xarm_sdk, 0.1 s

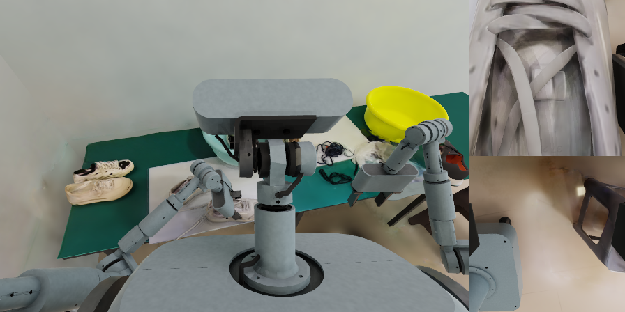R 387 -424 189, -3 0 -100, -2 -100 1, 88. L 453 13 50, 4 -39 -92, -100 -9 -1, 77. Camera 6 47 885, 65 -3 -76, -4 -100 1
right.set_servo_cartesian([387.0, -424.4, 189.3, 179.7, 1.9, -1.3])
right.set_gripper_position(846)
left.set_servo_cartesian([452.5, 12.8, 50.5, -179.4, -23.0, -85.2])
left.set_gripper_position(741)

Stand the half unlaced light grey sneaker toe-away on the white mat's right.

right.set_servo_cartesian([387.2, -424.3, 189.3, 179.7, 2.0, -1.3])
left.set_servo_cartesian([452.4, 12.5, 55.3, -179.0, -22.8, -85.5])
left.set_gripper_position(385)
